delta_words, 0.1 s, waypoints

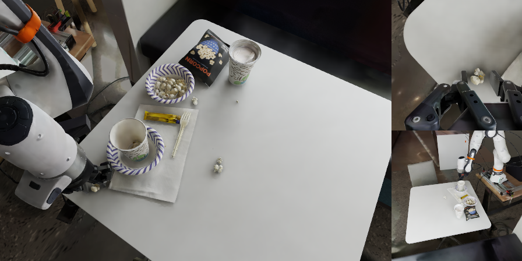R -255 636 167, 0 100 0, 94 0 34, 40. Camera 653, 1 89 46, 100 -1 0

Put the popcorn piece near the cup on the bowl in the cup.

R right 0 tipaway 0 close 19
